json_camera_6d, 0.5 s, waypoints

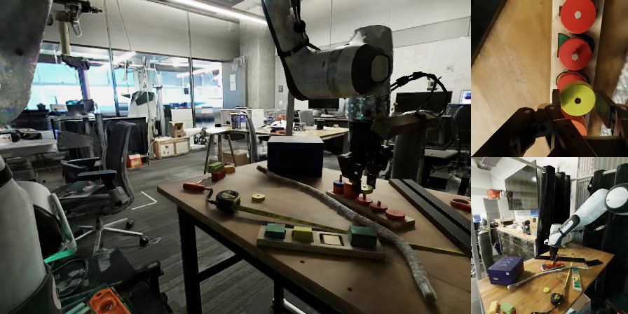R 311 71 595, 12 95 27, -93 21 -31, 36. Camera 259, -2 -98 -21
{"arm": {"position": [0.311, 0.071, 0.595], "rotation": [0.350, 0.214, -0.912, -0.929, 0.207, -0.308], "gripper": 0.036}}

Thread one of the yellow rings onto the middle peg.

{"arm": {"position": [0.313, 0.075, 0.598], "rotation": [0.348, 0.214, -0.913, -0.930, 0.203, -0.307], "gripper": 0.000}}
